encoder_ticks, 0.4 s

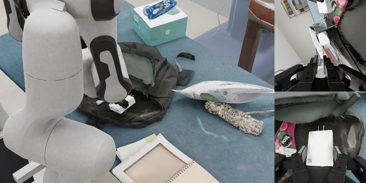R joints 25 9 8 -151 -118 160 96, 365 -10 62, 56 2 -83, 9 -99 4, 53. L joints 5 20 17 -148 -94 95 -126, 443 181 135, 43 -89 -16, 28 30 -91, 11. Camera -249 -767 999, 50 54 -68, 73 -68 0
2336,2154,2139,334,706,3865,3146,53,2106,2274,2243,364,981,3124,616,11

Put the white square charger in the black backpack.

2314,2231,2127,425,677,3908,3145,13,2106,2274,2243,364,981,3124,616,0
